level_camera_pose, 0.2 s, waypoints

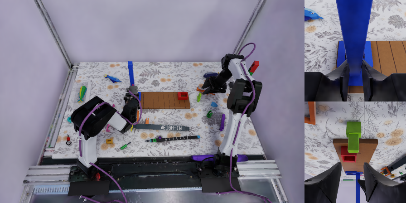R 330 797 637, -26 96 -1, 2 0 -100, 39. L -88 825 599, 0 17 98, 100 0 0, 20. Camera 899, 2 82 57, 100 -2 0
R583699409474596499502500400039 L478706400500517598600500500020

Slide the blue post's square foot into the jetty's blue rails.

R583699409474596499502500400038 L478704403500515599600498501000
